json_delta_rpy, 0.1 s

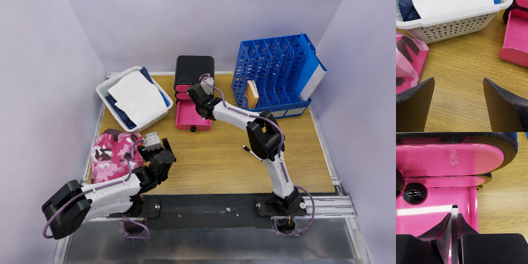R 473 7 95, 80 -5 -60, -7 -100 0, 9. L 250 219 112, 95 24 -22, 26 -96 9, 68. Camera -170 42 962, 49 0 -87, -1 -100 0

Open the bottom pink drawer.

{"right": {"rotation": {"roll": -0.1, "pitch": 0.0, "yaw": -0.1}, "grip": 0.01}}
